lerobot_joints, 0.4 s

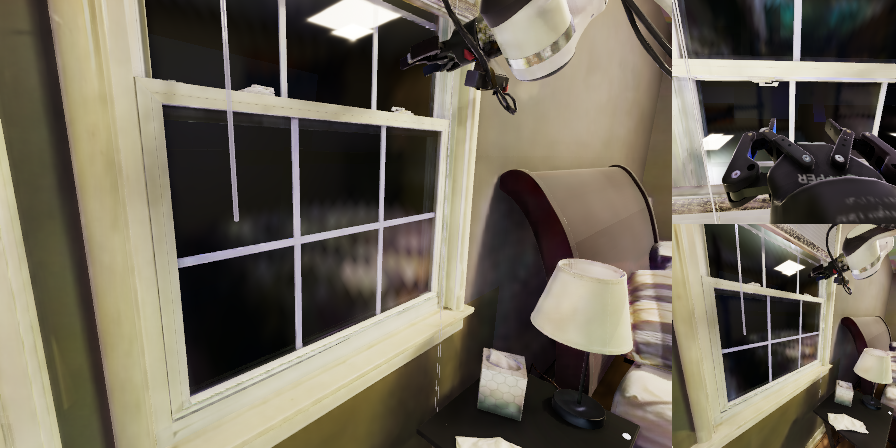R joints 28 -2 -38 -87 37 162 -39, 726 -124 886, 98 3 -18, -3 100 0, 88. Camera 219 536 692, 74 -64 -20, -65 -76 1
{"j1.pos": 28.3, "j2.pos": -1.6, "j3.pos": -37.7, "j4.pos": -87.1, "j5.pos": 37.1, "j6.pos": 161.9, "j7.pos": -39.2, "grip.pos": 100}

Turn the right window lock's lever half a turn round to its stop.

{"j1.pos": 28.2, "j2.pos": -1.1, "j3.pos": -37.8, "j4.pos": -86.5, "j5.pos": 37.1, "j6.pos": 162.0, "j7.pos": -39.1, "grip.pos": 99}
